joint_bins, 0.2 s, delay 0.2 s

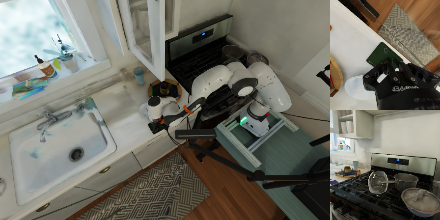R joints 60 47 6 -82 -6 130 30, 658 -306 24, 0 0 -100, 78 63 0, 25. Camera 867 132 1056, -28 -44 -85, -84 54 0

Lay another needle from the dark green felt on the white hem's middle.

128 128 128 128 128 129 128 70
